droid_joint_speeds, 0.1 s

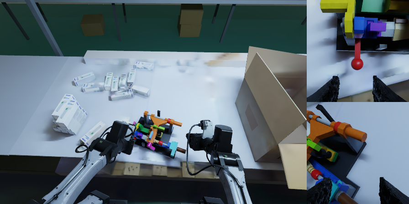R joints -4 57 41 -28 -27 2, 296 -175 184, 68 40 -62, 23 -91 -33, 53. L joints -20 66 47 -41 -1 -2, 271 134 135, 48 -17 -86, -31 -95 1, 38. Camera -53 -8 872, 62 3 -78, 4 -100 -1

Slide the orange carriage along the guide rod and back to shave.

[0.00, 0.00, 0.00, 0.00, 0.00, 0.00, 0.43, 0.10, 0.18, 0.38, -0.28, 0.25, -0.53, 0.58]
